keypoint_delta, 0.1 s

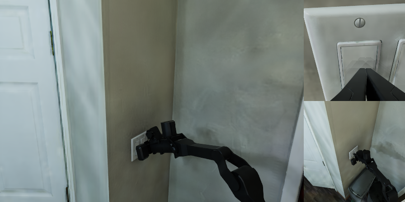R -40 442 832, -74 33 58, 62 2 78, 0. Camera 642, 1 26 97, 100 -2 0

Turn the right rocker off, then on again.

R520526524500501499500501499
